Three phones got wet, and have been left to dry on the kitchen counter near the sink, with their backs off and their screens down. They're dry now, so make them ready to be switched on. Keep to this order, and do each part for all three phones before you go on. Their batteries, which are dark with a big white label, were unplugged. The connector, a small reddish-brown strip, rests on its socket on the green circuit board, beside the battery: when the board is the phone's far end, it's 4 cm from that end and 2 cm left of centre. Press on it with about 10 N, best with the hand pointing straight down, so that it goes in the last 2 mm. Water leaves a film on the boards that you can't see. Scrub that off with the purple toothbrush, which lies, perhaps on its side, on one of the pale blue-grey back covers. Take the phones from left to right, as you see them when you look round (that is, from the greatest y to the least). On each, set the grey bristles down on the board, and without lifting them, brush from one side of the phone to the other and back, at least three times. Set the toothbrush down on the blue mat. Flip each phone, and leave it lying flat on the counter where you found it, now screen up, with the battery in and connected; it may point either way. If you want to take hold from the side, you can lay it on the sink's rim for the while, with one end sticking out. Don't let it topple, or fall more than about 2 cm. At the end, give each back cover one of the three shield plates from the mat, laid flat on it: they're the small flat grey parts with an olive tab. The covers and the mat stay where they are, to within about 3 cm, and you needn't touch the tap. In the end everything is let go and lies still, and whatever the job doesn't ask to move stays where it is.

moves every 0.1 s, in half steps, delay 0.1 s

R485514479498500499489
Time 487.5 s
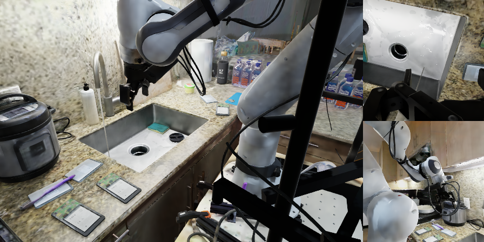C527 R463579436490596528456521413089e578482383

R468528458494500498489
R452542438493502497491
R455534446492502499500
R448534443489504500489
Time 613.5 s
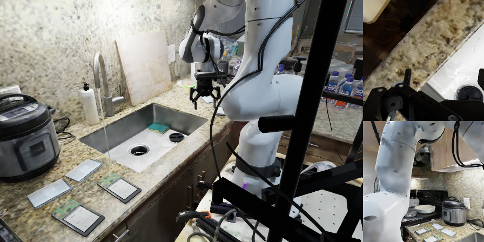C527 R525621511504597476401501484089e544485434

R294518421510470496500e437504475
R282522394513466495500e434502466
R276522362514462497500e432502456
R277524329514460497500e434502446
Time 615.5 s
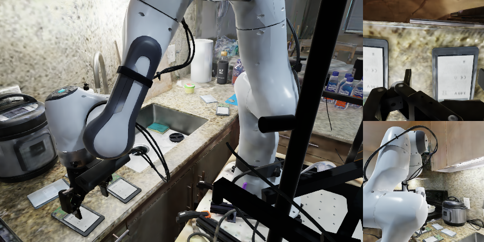C527 R437632369502600500449501414089e518487393

R517502470e507498488
R509502495
R507502505
R507502505
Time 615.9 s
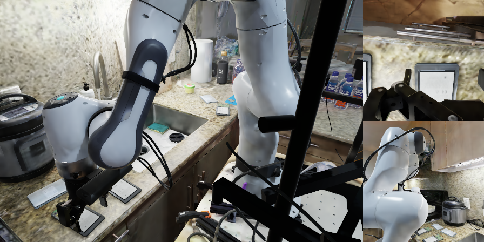C527 R439632362501600499452500412089e519487391

R507502505
R508502506
R507500505
R505500504
R504498502
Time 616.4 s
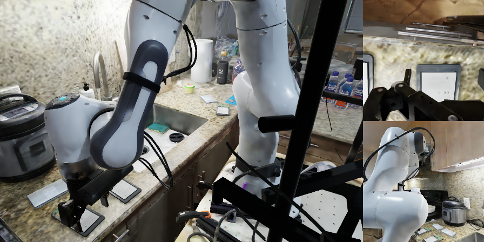C527 R439633363500600500451500413089e519487391

R503496499
R503494499
R501494498
R500494500
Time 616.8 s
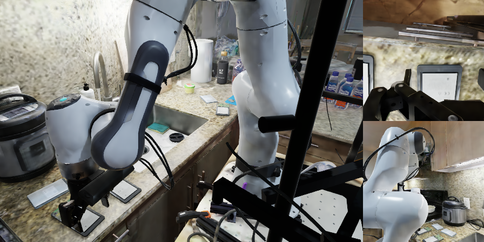C527 R440633363500600500451500413089e519487390

R502494501
R501496503
hold
hold
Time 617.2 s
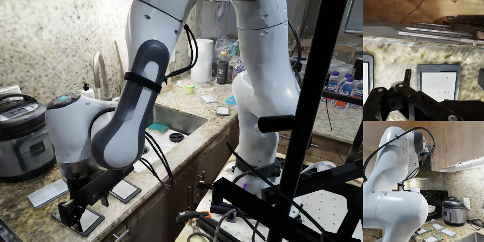C527 R440632363500600500451500413089e519487390

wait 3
R498516499
R496530498
R496536500
R492542499
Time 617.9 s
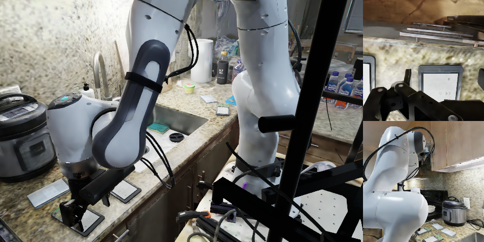C527 R440633363500600500451500413089e519487390

R490546498
R488542497
R490538498
R490532498
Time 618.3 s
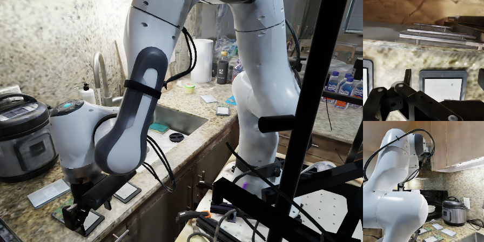C527 R441637364500600500451500413089e517488390

R488530497
R490528498
R491530496
R491530496
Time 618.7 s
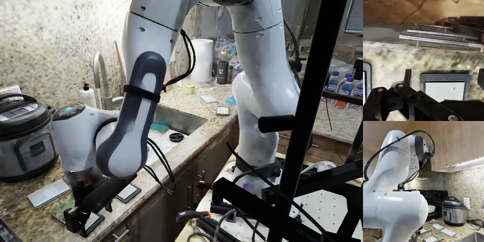C527 R441639364500600500451500413089e515489389

R491526496
R491522496
R490518498
R488516497
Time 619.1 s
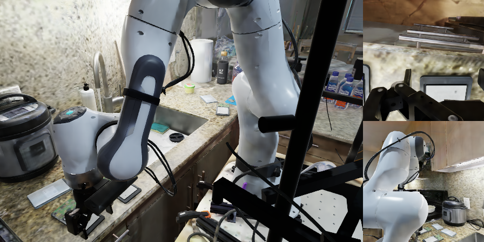C527 R441641364500600500452500413089e514490389

R490514498
R491512496
R491506496
R493502497
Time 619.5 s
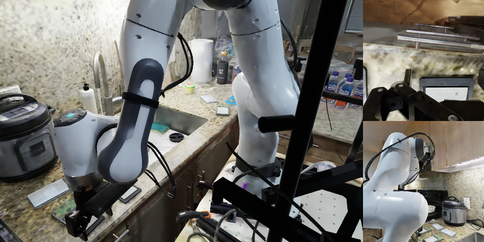C527 R441643364500600500451500413089e513491389

R494498498
hold
hold
R504498502
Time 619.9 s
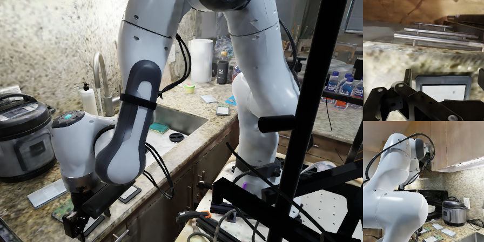C527 R439643363500600500451500413089e512491388

R504498502
R504498502
R504498502
R504498502
R504498502
R504498502
R504498502
R504498502
R504498502
R504498502
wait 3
R502498501500502500493
R500498500500502500493
R500498500500500500487
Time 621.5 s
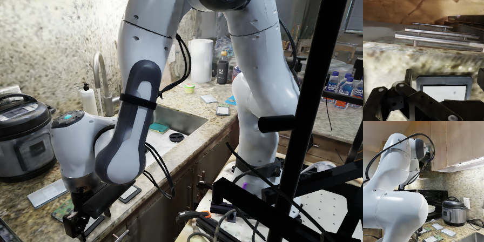C527 R440643363500600500451500413084e512491388

R501498498500500500494
R501498498500500500481
R501502498500500500486
R501502498500500500487
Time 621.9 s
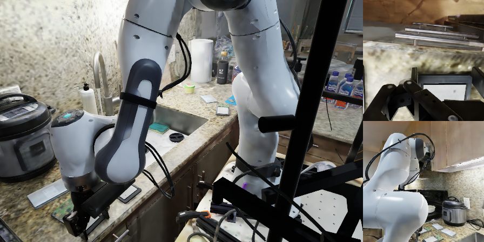C527 R439642364500600500451500413074e512491388

R501502498500500500487
R503488499
R503476497
R517474485500506500490
R530472476500510500490
R540476467499512502490
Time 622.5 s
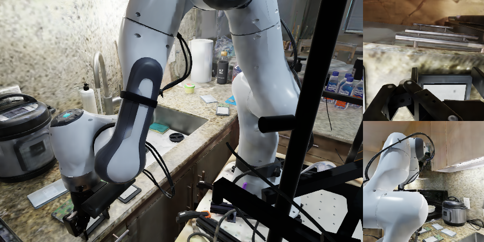C527 R440641363501600500450501413074e513490388

R544482469499512502490
R540486473499512502490
R528488479499510502490
R519494486498508504490
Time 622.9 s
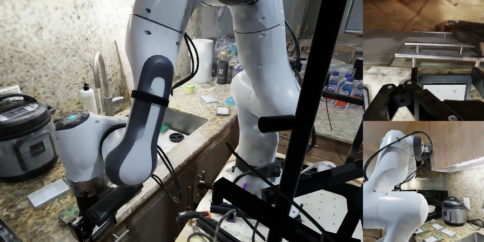C527 R447640357502600501445502416074e516489387

R511498489498506504490
R508502492498506504490
R501506494498504506490
R495510496498502506490
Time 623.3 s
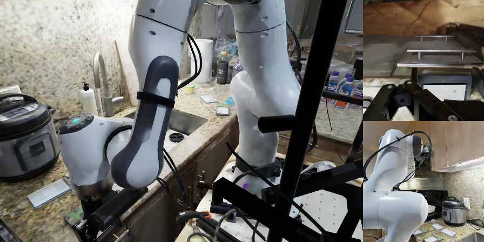C527 R450641356503600501443503418074e517488386

R493512497498500506490
R490510498
R487508499
R486506498
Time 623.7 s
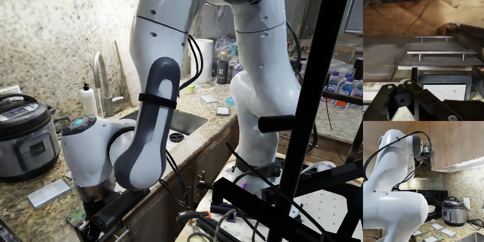C527 R451642356502600501442502418074e517488386

R486506498
R488506497
R492506499
R496504500
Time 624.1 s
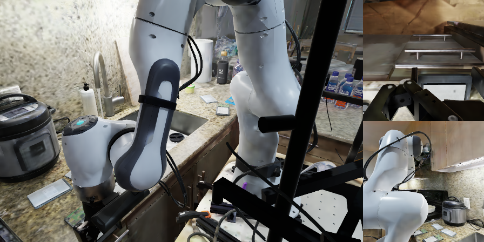C527 R450642355501600500442501418074e517489386

hold
hold
hold
R498500499500500500515
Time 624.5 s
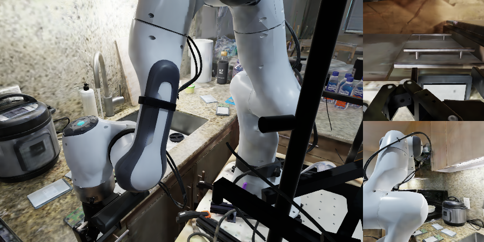C527 R449642355500600500442500418074e517489386

R498500499500500500515
R498500499500500500515
R500500500500500500507
hold
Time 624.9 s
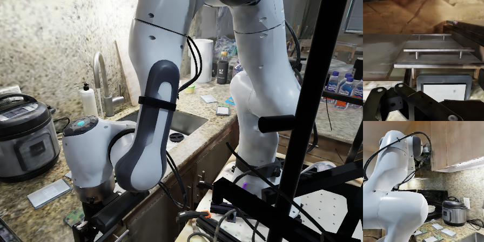C527 R449642355500600500442500418089e516489386

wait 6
R500504500
R503510499
R503516499
R504520500
R504516500
R503510499
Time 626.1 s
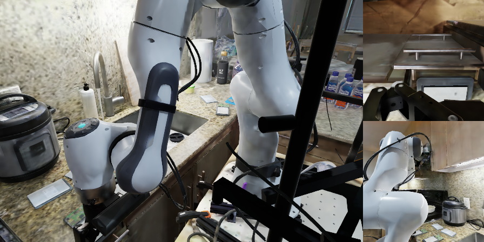C527 R450644355500600500442500418089e516490385

R503504499
hold
hold
hold
R501500498500498500472
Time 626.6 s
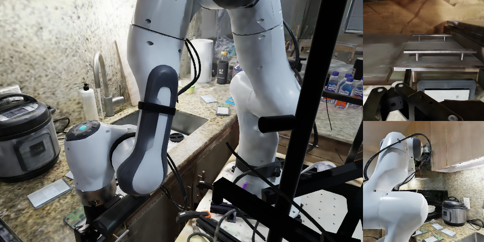C527 R450645355500600500442500418089e515490385

R501500498500498500472
R501500498500498500474
R501500498500498500485
R501500498500498500486
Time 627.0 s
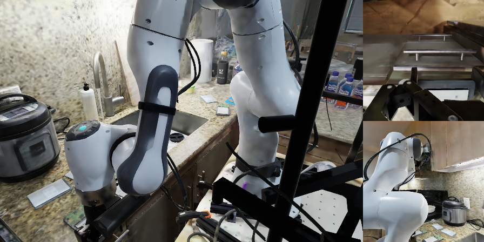C527 R450645355500600500443500418075e515490385

R501500498500500500486
R501500498500500500486
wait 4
R500492500
R500484500
R499474502
R499462502
R499444502493512491490
R503430503486524481490
R502418505479534474490
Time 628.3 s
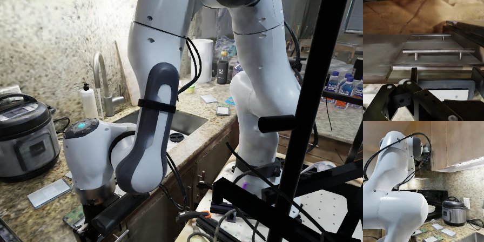C527 R450643355501600499440500420075e516489386

R497412507473536471490
R496412509470536472490
R497416507469536471490
R498420504466534473490
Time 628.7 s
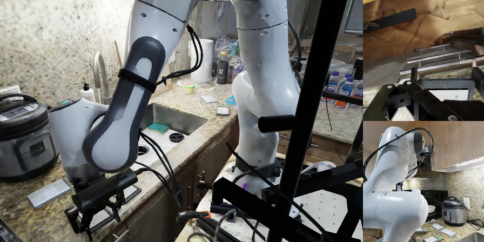C527 R449633356512598487426501433075e520486390

R498422499462534473490
R494424498458534476490
R493424497457534478490
R492424499457532479490
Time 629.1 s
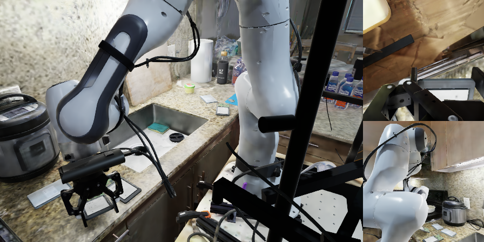C527 R448625357521593469415501448075e522485394

R492424499454532480490
R489424500453530482490
R487424501450530485490
R485424500449530487490
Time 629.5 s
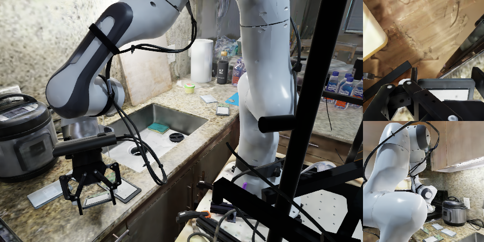C527 R447617358523582448407502463075e522485398

R484424502446530488490
R482424501446528490490
R481426503445526492490
R479432504444524494490
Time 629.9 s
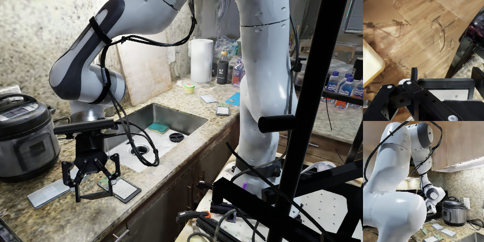C527 R446610359519567428403502477075e521485402

R476438505443524495490
R473444506441522497490
R473448508440520498490
R470452509439518500490
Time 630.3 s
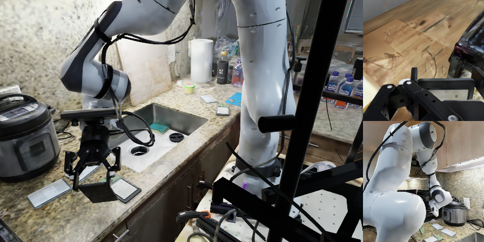C527 R444603359512546412401503488075e519486406

R467456512439516500490
R466464514441514501490
R465470516443512502490
R465476516448510504490
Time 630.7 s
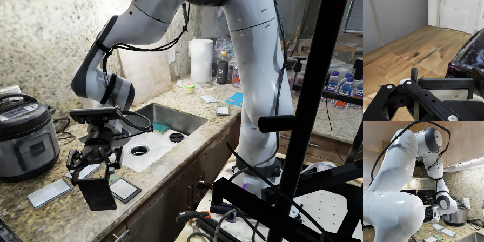C527 R443599361506522403400503494075e512491411

R465480516452510506490
R466480514458508506490
R469480513461506505490
R472478510467506506490
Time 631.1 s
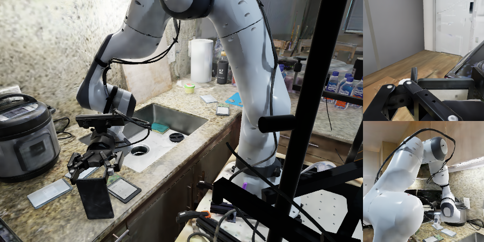C527 R442599362504503400400503496075e504498415

R472476510473506506490
R475482509480506507490
R477486508484506506490
R478490506487504505490
